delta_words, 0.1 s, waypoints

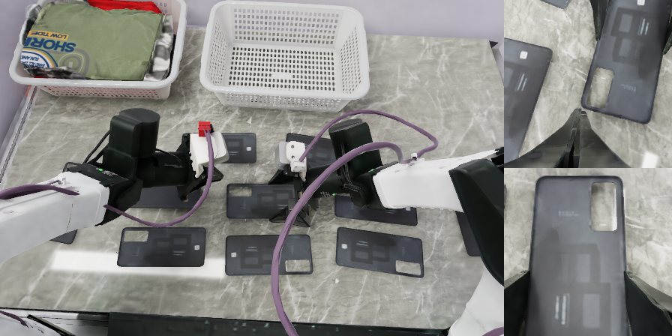R 48 683 281, -92 39 -3, -3 2 100, 76. L -59 625 305, 83 47 28, 28 9 -96, 1. Camera 702, 0 89 46, 100 0 0

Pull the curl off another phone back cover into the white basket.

R right 0 tipnear 1 close 12 L right 7 up 29 away 8 tipaway 4 cw 1 tipright 2 close 1
